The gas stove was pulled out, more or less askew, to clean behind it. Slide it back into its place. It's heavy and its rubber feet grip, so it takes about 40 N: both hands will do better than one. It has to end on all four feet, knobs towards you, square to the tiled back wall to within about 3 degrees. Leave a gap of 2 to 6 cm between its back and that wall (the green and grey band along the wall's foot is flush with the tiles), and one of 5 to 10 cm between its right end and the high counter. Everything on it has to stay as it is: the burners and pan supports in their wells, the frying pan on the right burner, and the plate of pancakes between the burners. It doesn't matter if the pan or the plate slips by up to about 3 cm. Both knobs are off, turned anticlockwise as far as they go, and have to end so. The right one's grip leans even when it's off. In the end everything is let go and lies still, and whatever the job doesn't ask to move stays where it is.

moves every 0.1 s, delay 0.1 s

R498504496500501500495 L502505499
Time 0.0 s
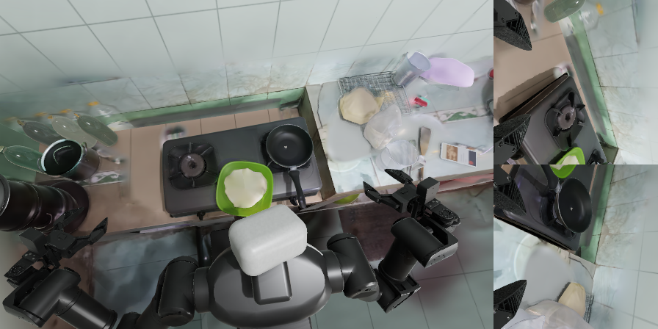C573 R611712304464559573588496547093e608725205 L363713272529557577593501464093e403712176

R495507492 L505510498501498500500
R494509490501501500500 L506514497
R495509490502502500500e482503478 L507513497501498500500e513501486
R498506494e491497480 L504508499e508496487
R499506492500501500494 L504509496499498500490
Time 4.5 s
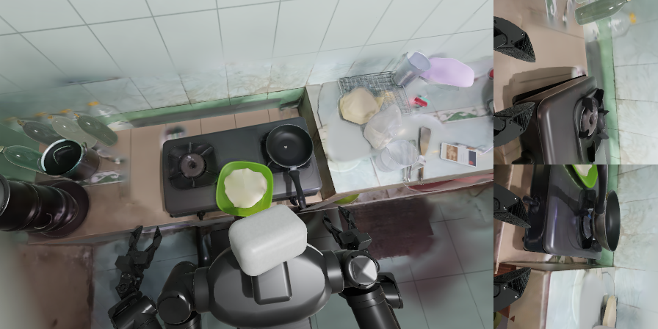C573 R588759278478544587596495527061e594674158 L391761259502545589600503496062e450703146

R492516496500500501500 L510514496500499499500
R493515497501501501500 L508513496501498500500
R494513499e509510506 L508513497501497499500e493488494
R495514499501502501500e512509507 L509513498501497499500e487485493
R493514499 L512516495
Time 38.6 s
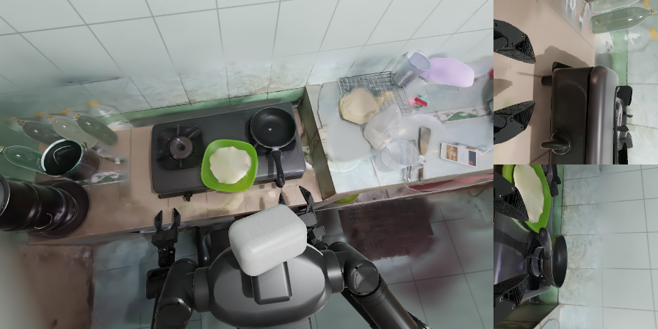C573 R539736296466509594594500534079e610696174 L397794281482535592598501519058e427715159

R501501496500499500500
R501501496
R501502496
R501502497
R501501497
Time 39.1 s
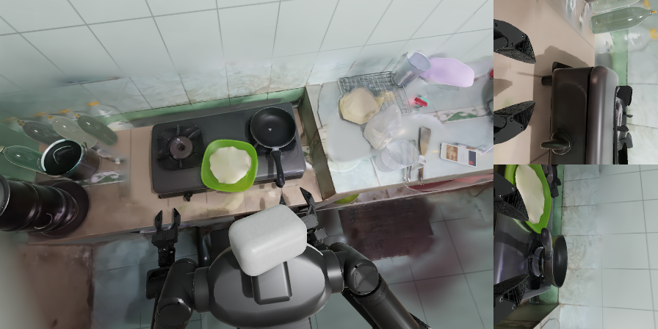C573 R539736294466509594594500534079e610694174 L397794281482535592598501519058e427715159

R501501497
R501501498500499500500
R501501498
R501501497
R500501497
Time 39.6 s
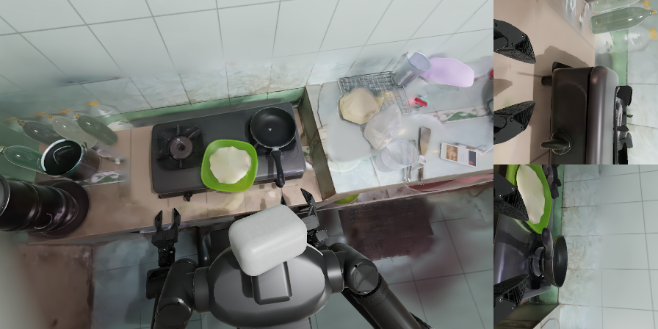C573 R540736293465508593594500535079e611693174 L397794281482535592598501519058e427715159

R500501497
R501501497499499500500
R501502497
hold
hold
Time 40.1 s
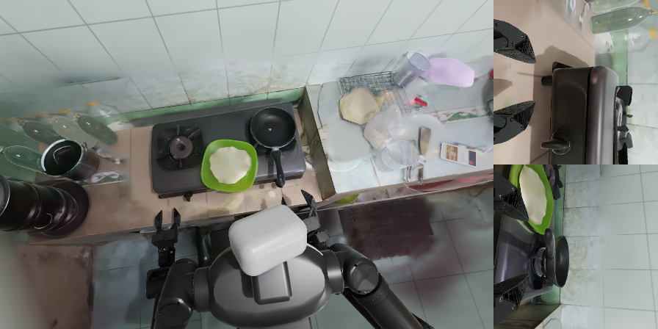C573 R540737292465509593594500535079e611692173 L397794281482535592598501519058e427715159

hold
hold
hold
hold
hold
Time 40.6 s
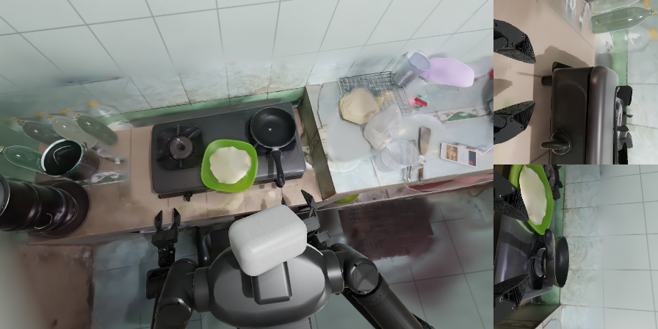C573 R540736292464509593593500536079e611692173 L397794281482535592598501519058e427715159

hold
hold
hold
hold
hold
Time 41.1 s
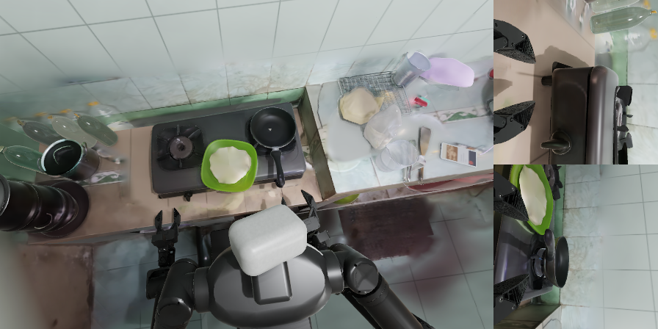C573 R540736292464509593593501536079e611692173 L397794281482535592598501519058e427715159

hold
hold
hold
hold
hold
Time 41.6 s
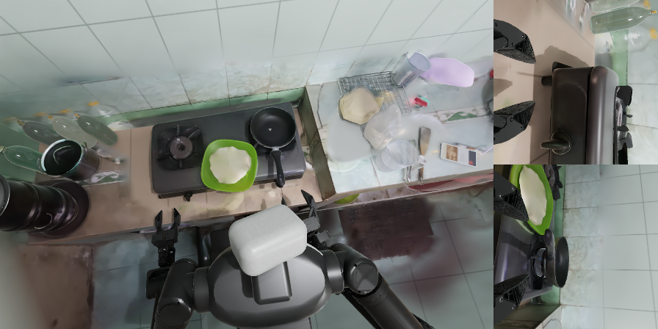C573 R540736292464509593593501536079e611692173 L397794281482535592598501519058e427715159

done
